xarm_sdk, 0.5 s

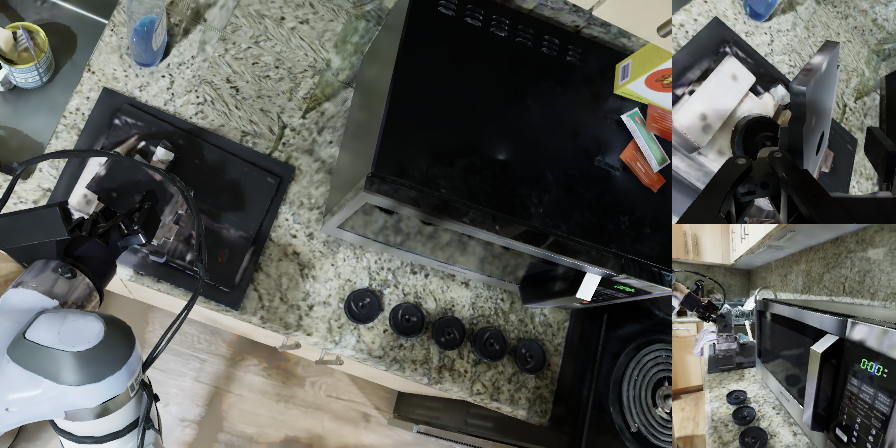R 665 269 171, 73 -38 -57, 3 -82 58, 57. Camera 452 208 1006, 21 -25 -95, -5 -97 24
arm.set_servo_cartesian([665.0, 269.0, 170.8, 134.5, -36.0, 32.7])
arm.set_gripper_position(552)

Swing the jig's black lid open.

arm.set_servo_cartesian([627.7, 206.7, 182.9, 198.6, -54.6, -49.0])
